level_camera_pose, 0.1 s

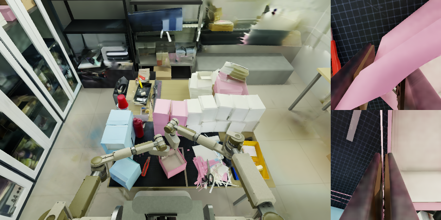R 31 1156 619, -10 99 -6, 47 -1 -88, 1. L -46 1219 562, 0 100 0, 99 0 -14, 16. Camera 1301, 0 76 65, 100 0 0
R508789405490599494547499412001 L488805390500600500599500486016

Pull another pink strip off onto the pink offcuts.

R511787407496600497547499411000 L488805390501600500599499486013
